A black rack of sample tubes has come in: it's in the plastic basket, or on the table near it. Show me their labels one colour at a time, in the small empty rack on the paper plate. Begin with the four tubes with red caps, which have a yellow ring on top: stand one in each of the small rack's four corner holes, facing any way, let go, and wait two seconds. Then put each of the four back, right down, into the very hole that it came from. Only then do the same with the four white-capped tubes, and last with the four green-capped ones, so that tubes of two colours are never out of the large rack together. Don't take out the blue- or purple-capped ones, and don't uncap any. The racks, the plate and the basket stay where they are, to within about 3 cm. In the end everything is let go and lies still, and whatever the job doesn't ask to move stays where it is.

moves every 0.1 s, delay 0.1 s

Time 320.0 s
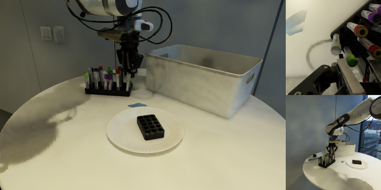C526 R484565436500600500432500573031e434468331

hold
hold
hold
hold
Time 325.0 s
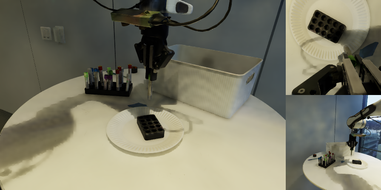C526 R504549383497600499432499573016e426460296

R506510482501500497490
R504508487501499497490
R503507490501499497490
R504507491501499497490
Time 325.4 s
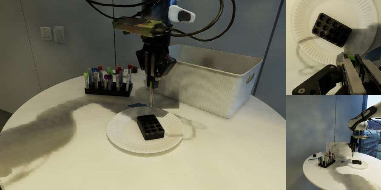C526 R504553380497600499432499573016e426460295

R504507491501500497490
R505507491501500497490
R505504492501500497490
R505501492501500497490
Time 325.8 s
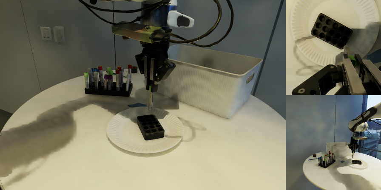C526 R504556380497600499432499573016e426460295

R505499493501500497490
R505498493501500497490
R505498493501500497490
R505498492501500497490
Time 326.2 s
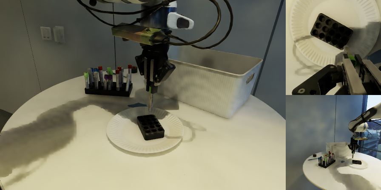C526 R504556380498600499432499573016e426460295

R504497493
R502497495
R500498497
hold
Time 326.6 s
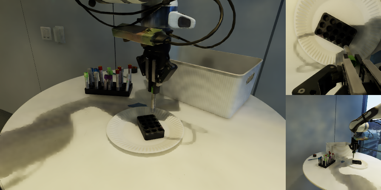C526 R505555378500600500432500573016e425460294

hold
hold
hold
hold
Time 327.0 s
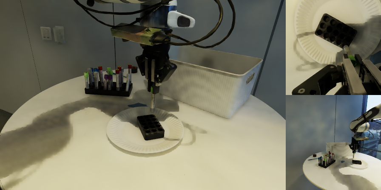C526 R505556378500600500432500573016e425460293

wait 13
R501498501
R500502501
R500505501
R500507500
R499509500
R499510500
R498510499
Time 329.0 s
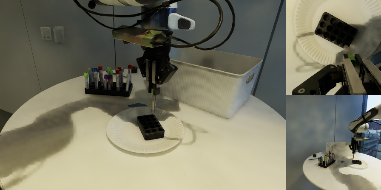C526 R506557378500600500432500573016e426460294

R498508498
R497506498
R497504498
R497503497
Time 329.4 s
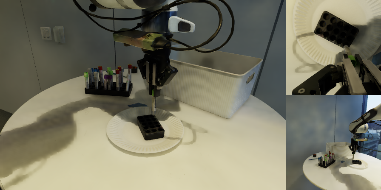C526 R506559379500600499432501573016e426460295

R497503497
R497503497
R497503497
R497502498
R497505498
R497508498
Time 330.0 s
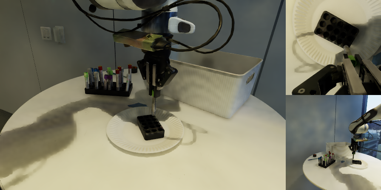C526 R506559379500600500432501573016e426460295

R497509498
R497512498
R497514498
R500500500500500500490
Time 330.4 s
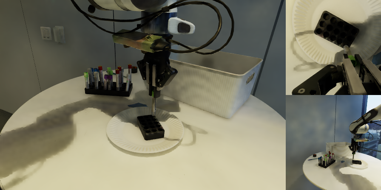C526 R506559379501600501432500573015e426460294

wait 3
R499498499
R498496499
R497494498499499501490
R496491498
R496489498
R496488498
R496488498
R496489498
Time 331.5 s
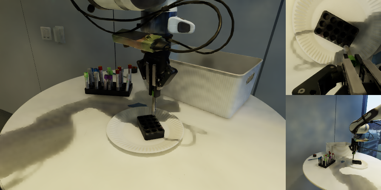C526 R506558379501600501432500573015e425460294

R497489498
R497490498
R498491499
R498493500
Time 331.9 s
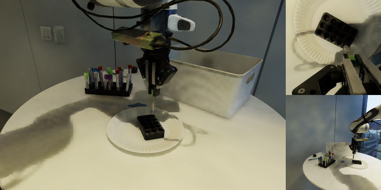C526 R506557378500600501432500573015e425460293

R499497501
hold
hold
hold
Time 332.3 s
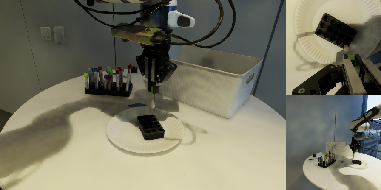C526 R505556378500600500431500573015e425460293

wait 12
R501501501
R501502501
R501504501
R501506501
R501507501
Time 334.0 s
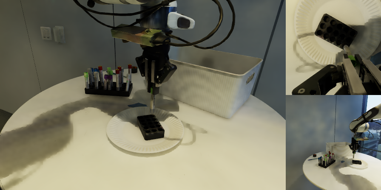C526 R505556378500600500431500573015e425460293

R502507501
R502506501
R501504501
R501503501
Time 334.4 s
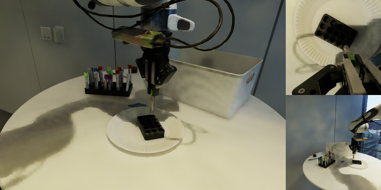C526 R505557378500600499431500573015e426460294

R501503501
R501503500
R500502499
hold
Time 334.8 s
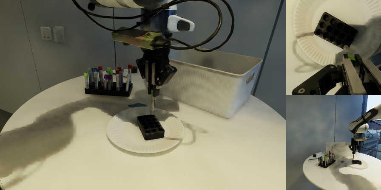C526 R505558378500600500431500573015e426460294

hold
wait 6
R499502500
R499505500
R499505500
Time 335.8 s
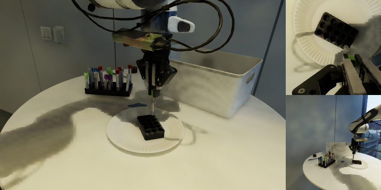C526 R506559378500600500431500573015e426460294

R499504499
R500502500
hold
hold
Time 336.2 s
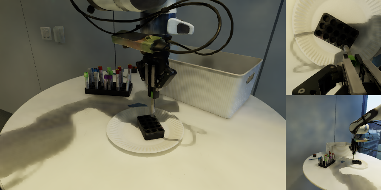C526 R505560378500600500431500573015e426460294

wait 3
R500504500
R500507500
R500508500
R500509500
R500510501
R501509501
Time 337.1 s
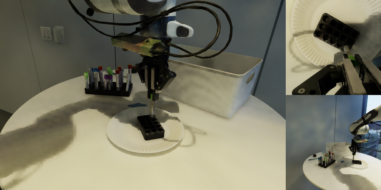C526 R505561378500600500431500573016e426460294

R501509501
R502508501
R502507501
R502505502
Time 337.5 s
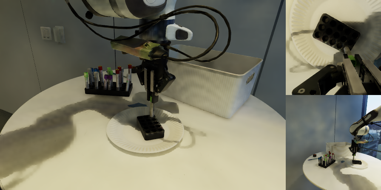C526 R505563378501600501431500573016e426460294

R502504502
R502503502
R502503502
R502503502
R502502502
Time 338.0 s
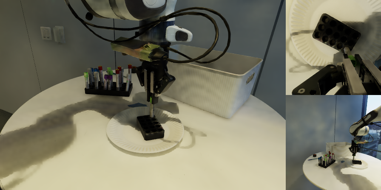C526 R505564378500600500431500573016e426460295

R502500502
R502500502
R502500502
hold
hold
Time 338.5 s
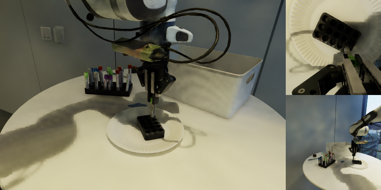C526 R506564378501600500431500573016e426460295

hold
hold
hold
hold
R498500499499501501515
